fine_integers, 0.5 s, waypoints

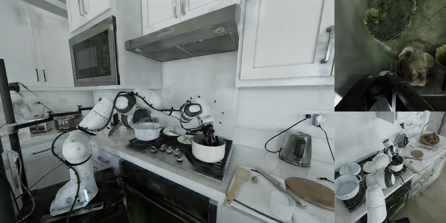R 663 -402 98, -9 -45 -89, 99 6 -13, 47. Camera 61 -819 459, 54 83 -16, 84 -55 -1
66291,-40168,9824,19041,20961,-5895,4727

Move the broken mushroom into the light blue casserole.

66477,-39989,9121,18852,21201,-5472,4737
